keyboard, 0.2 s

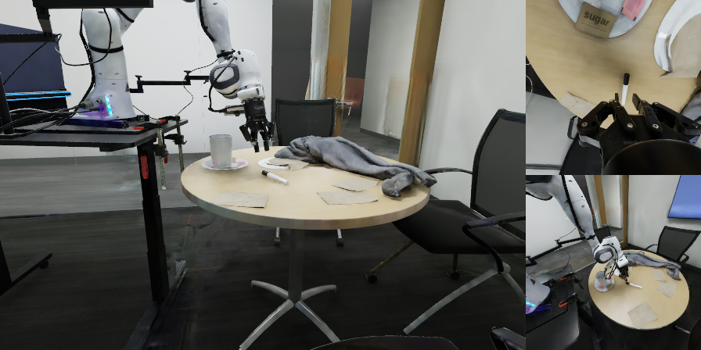R -4 227 1056, 17 95 -26, 83 0 55, 38. Camera 332, 0 29 96, 100 0 0

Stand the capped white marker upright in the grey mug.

> d8 f10 s5 k1
